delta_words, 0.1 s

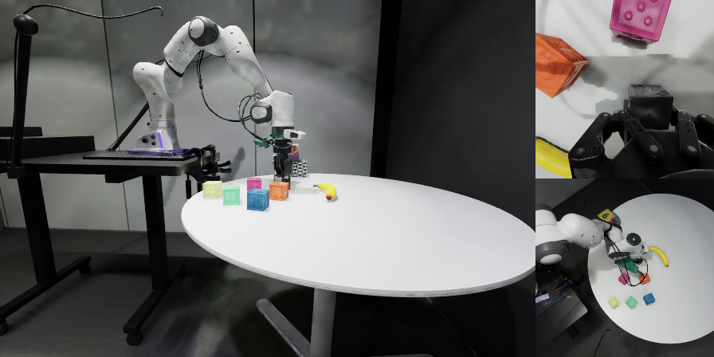R 57 213 988, 0 100 1, -31 -1 95, 54. Camera 245, 0 20 98, 100 0 0

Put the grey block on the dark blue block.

R left 10 up 32 near 4 cw 2 tipleft 1 close 41
